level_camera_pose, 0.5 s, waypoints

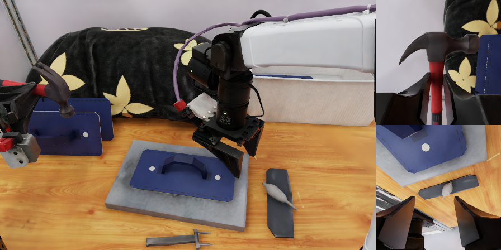R 105 448 389, -1 100 -2, 57 2 82, 65. L -306 313 449, 69 1 72, 1 100 -2, 22. Camera 549, -1 67 75, 100 2 0
R526612347499600498557502582065 L424578362569501572501600498022

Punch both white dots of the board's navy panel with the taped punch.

R546621340507599491572501569066 L424578362569501572501600498000
